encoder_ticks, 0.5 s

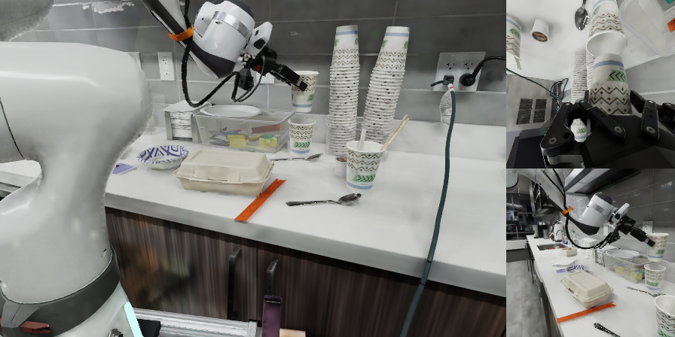R joints 39 32 -61 -110 -47 154 97, 679 -289 224, 30 -78 -55, 93 36 -1, 78. Camera -250 -262 332, 92 12 -38, 12 -99 0
2489,2407,1350,798,1508,3795,3153,78

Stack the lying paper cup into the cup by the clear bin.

2504,2380,1338,806,1510,3772,3128,78
